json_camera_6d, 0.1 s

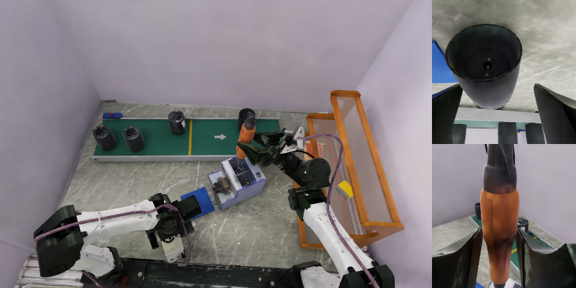R 89 -16 748, -77 -64 3, 58 -67 47, 39. L -174 263 929, -10 43 90, -91 33 -26, 89. Camera 985, 2 -54 -84
{"right": {"position": [0.089, -0.016, 0.748], "rotation": [0.281, -0.383, -0.880, 0.576, -0.667, 0.474], "gripper": 0.039}, "left": {"position": [-0.174, 0.263, 0.929], "rotation": [0.405, 0.842, -0.356, -0.908, 0.327, -0.261], "gripper": 0.089}}

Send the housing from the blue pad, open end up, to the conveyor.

{"right": {"position": [0.089, -0.016, 0.748], "rotation": [0.280, -0.384, -0.880, 0.575, -0.666, 0.474], "gripper": 0.020}, "left": {"position": [-0.167, 0.268, 0.951], "rotation": [0.399, 0.853, -0.337, -0.912, 0.332, -0.240], "gripper": 0.089}}
